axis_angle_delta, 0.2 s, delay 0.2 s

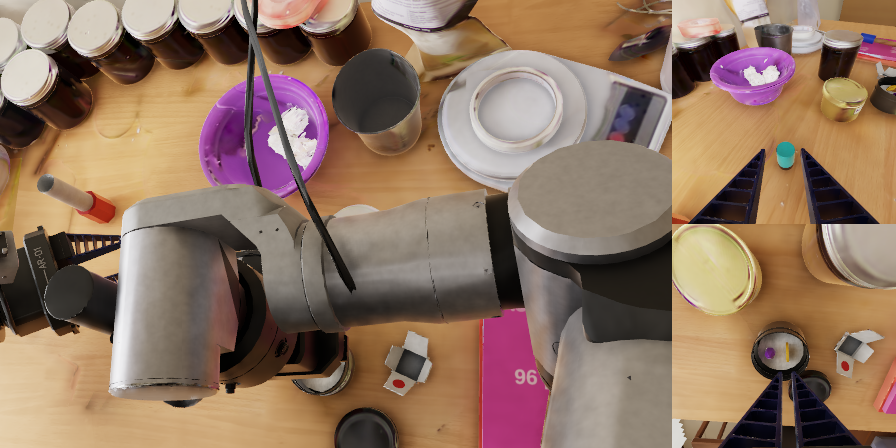R 204 22 67, 0 0 -100, 13 -99 0, 12. L 313 250 66, 47 -80 -37, -87 -50 -1, 36. Camera 163 -205 740, 26 30 -92, 9 -95 -28

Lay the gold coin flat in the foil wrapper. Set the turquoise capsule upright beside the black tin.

right position: 0.5 -0.1 -2.0; rotation: -0.34 -0.74 -0.58 0.1; gripper: 1.1
left position: 0.4 -1.1 -2.4; rotation: -0.01 0.99 -0.12 0.5; gripper: 3.6
